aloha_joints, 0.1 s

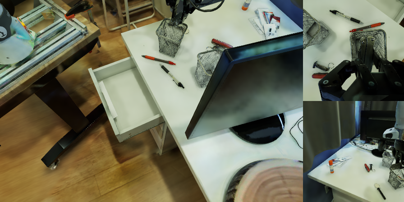R joints 67 29 -13 -112 -6 133 -41, 364 452 154, 7 -22 -97, -98 -19 -3, 32. Camera 668 -36 626, -30 34 -89, 75 66 1
[1.172, 0.504, -0.232, -1.956, -0.103, 2.315, -0.709, 0.36]

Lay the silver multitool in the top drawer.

[1.143, 0.241, -0.284, -2.330, -0.169, 2.422, -0.777, 0.00]
